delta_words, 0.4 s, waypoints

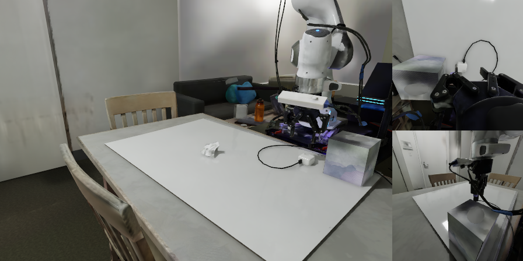R 368 307 821, 5 99 10, -74 -3 68, 70. Camera 421, 0 32 95, 100 0 0

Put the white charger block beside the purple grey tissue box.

R right 2 up 4 near 2 ccw 1 tipright 2 open 1
